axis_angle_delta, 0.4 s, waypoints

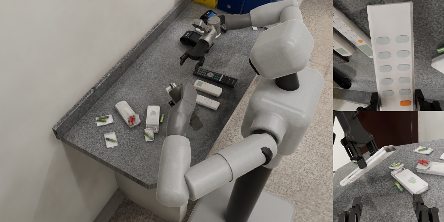R 400 -149 168, 4 99 -13, 99 -5 -15, 65. L 364 22 133, 28 -56 -77, 54 76 -36, 45. Camera -9 853 1169, 29 -56 -77, -89 -46 0

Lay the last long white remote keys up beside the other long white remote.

right position: 0.0 0.0 -0.1; rotation: -0.71 0.70 0.02 0.2; gripper: 6.6
left position: -1.3 -3.5 -3.3; rotation: 0.63 0.59 0.51 24.6; gripper: 3.1
